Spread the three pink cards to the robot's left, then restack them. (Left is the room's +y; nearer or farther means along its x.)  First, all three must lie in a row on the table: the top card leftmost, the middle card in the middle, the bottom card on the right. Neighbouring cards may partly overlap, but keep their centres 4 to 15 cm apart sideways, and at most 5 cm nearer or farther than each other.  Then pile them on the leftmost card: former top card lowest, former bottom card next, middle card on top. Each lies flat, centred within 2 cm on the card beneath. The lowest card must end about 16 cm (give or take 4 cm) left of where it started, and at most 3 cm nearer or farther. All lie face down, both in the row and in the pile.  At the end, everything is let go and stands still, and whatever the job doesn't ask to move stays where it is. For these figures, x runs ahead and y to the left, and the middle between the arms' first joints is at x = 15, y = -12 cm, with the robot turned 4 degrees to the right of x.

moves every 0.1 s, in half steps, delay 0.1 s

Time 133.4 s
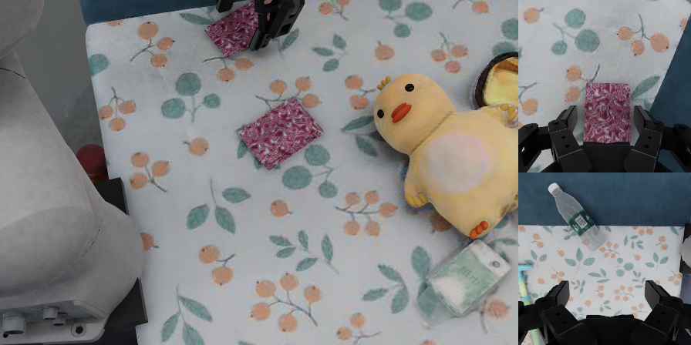C567 R558616199500600501402500478085e441532174 L490689381468592477441500581065e480536334

hold
hold
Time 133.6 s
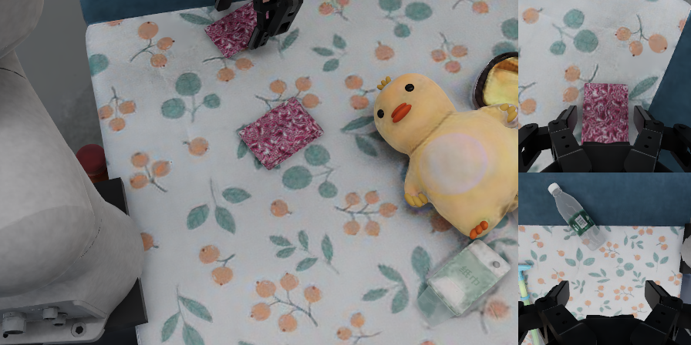C567 R558616199500600501402500478085e441532174 L490689381468592476441500581065e480536334

hold
L500492500
L500482500
L507480471
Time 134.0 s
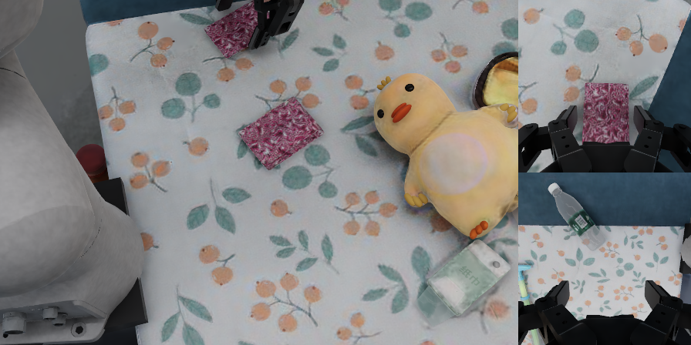C567 R558616199500600501402500478085e441532174 L491689381468592476441501581065e479536334

L514484444
L517494432
